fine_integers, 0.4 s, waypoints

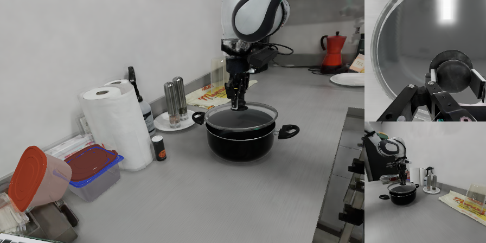R 560 -20 180, -1 0 -100, 2 100 0, 47. Camera 260 604 478, 60 -66 -45, -77 -62 -13
56000,-2018,17974,-311,-31327,-7,4667

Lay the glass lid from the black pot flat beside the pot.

56171,4210,22512,-387,-31491,173,648
